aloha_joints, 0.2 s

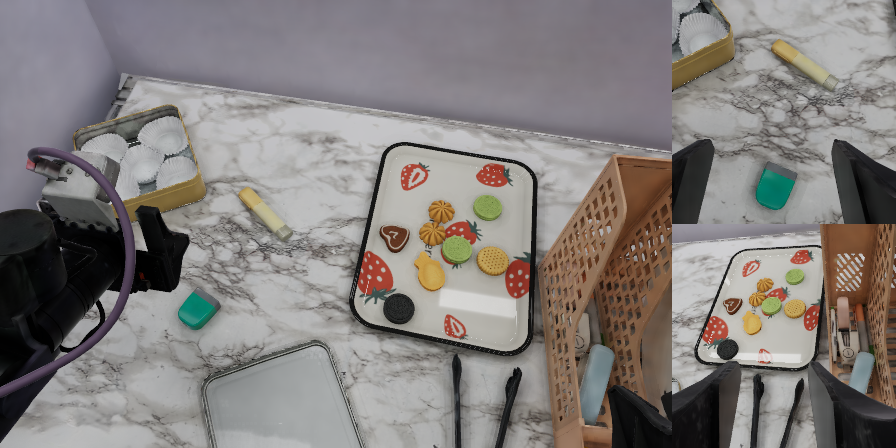R joints 31 24 44 -28 21 14, 211 -238 304, 98 17 -13, 14 -97 -19, 45. L joints -6 54 38 -4 -1 -8, 334 272 209, 94 -7 -34, -3 -99 12, 72. Camera 49 -7 752, 53 10 -84, 19 -98 0
[-0.108, 0.947, 0.670, -0.066, -0.022, -0.141, 0.85, 0.535, 0.417, 0.776, -0.492, 0.369, 0.239, 0.53]

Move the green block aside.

[-0.120, 1.029, 0.667, -0.086, 0.016, -0.044, 0.84, 0.666, 0.515, 0.850, -0.515, 0.359, 0.274, 0.52]
